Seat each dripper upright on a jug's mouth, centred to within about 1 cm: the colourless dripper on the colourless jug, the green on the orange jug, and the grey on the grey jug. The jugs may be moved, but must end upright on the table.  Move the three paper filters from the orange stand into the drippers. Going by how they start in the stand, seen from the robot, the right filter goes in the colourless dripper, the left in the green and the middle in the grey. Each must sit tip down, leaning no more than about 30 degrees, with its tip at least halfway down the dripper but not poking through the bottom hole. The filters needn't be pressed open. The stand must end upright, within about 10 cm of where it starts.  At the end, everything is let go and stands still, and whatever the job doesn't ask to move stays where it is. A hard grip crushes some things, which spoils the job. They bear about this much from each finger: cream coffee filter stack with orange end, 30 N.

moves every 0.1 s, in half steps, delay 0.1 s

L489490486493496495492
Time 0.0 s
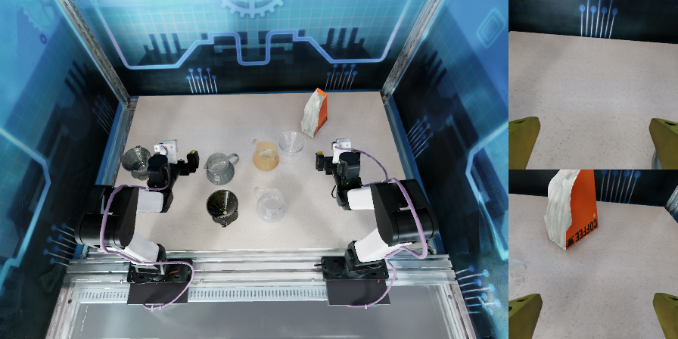C560 R572713388508540591599490496093 L434708390510540591599488495094

L474480472487492490492
L459462456480486483483
L447452445477480478486
L458470449474484478493
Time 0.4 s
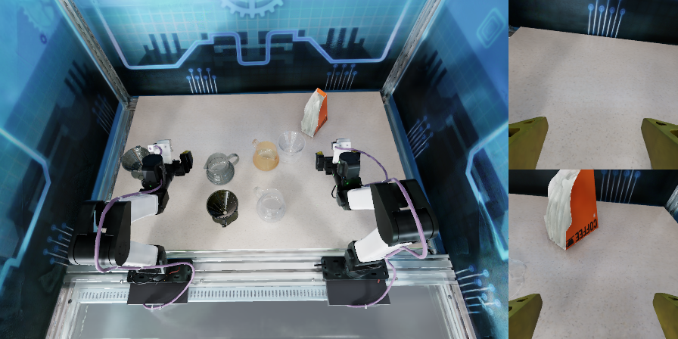C560 R572713388508540591599490496093 L429704386506544590599485501077

L458478449467484476486
L453482446463484474487
L459480454468486477493
L456478453468486474486
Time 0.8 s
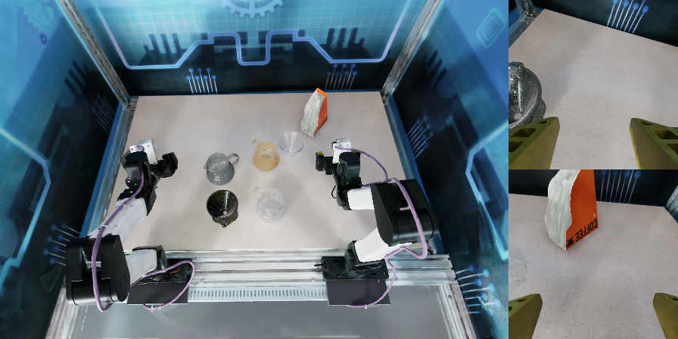C560 R572713388508540591599490496093 L420698380501554584596476514061

L454482450466486471486
L461484459471488475493
L458480462473488473500
L454484463473488470500
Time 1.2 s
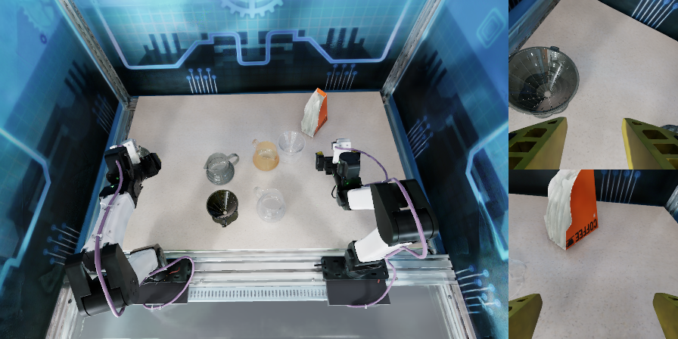C560 R572713388508540591599490496093 L410696375499566575591470528047

L460486471477490475500
L456494475475490474500
L454502476471492472500
L453498481478492477500
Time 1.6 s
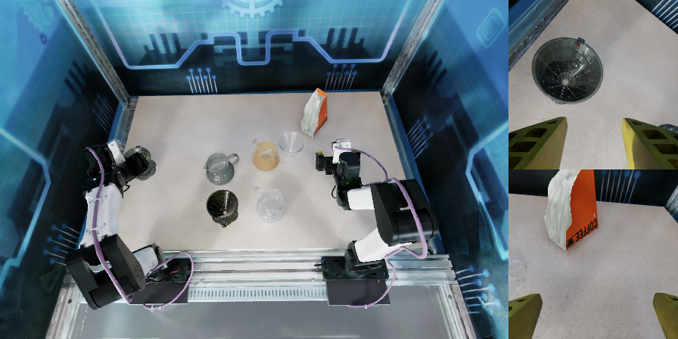C560 R572713388508540591599490496093 L400695371500575566584464541047

L456498487481494480500
L468502490482498481500
L464502494482498481500
L466498494486498483500
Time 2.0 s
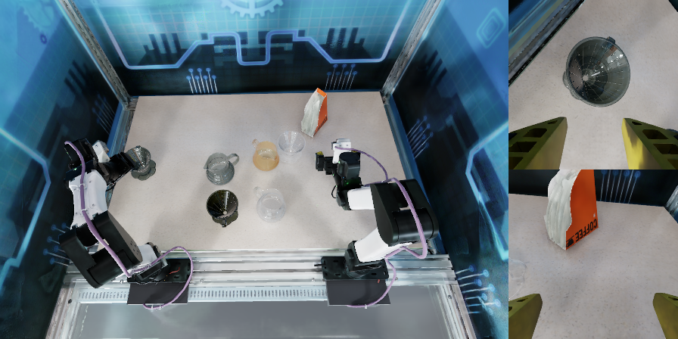C560 R572713388508540591599490496093 L390697370502582557576461552047

L481494493491500486500
L488494495493502488500
L492494496494502489500
L487494497495502491500
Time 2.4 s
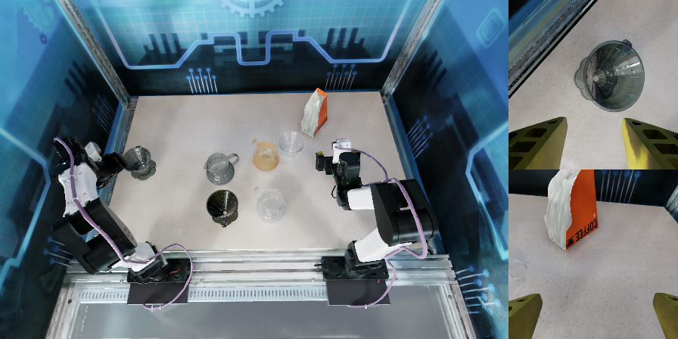C560 R572713388508540591599490496093 L385698370505585552572461557047

L487492497495500491500
L486492499495500491500
L487492500495500491500
L489492499495502491500
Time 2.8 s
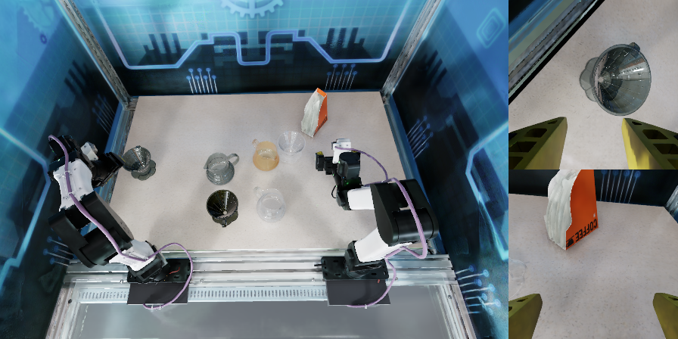C560 R572713388508540591599490496093 L382699370506587550570461560047

L496492495496502493500
L500490497501504494500
L505490496501504494500
L504490499501504494500
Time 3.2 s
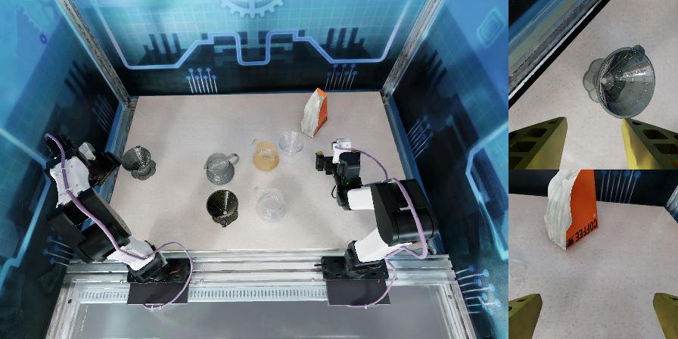C560 R572713388508540591599490496093 L381699370507588548569461561047

L504490499501504494500
L504488499502504496500
L504490499
L504494499
L502496499
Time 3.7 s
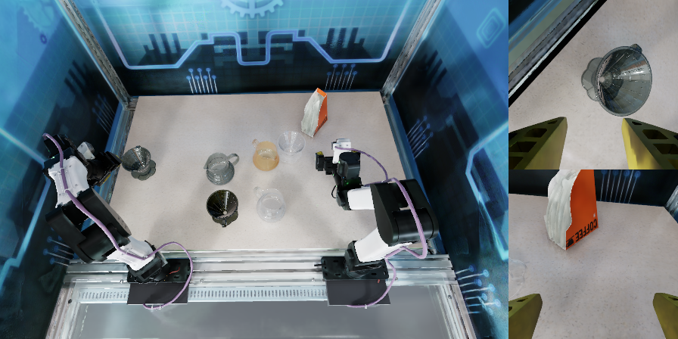C560 R572713388508540591599490496093 L381698370509587548569460560047

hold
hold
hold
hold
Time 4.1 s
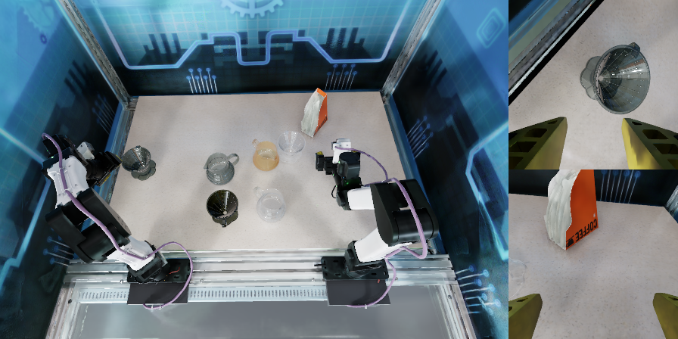C560 R572713388508540591599490496093 L381698370510587548569459560047

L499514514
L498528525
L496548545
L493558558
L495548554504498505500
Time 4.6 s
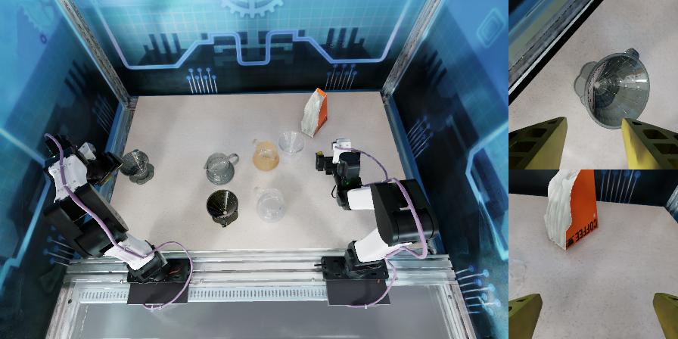C560 R572713388508540591599490496093 L381702372511588547569459560047

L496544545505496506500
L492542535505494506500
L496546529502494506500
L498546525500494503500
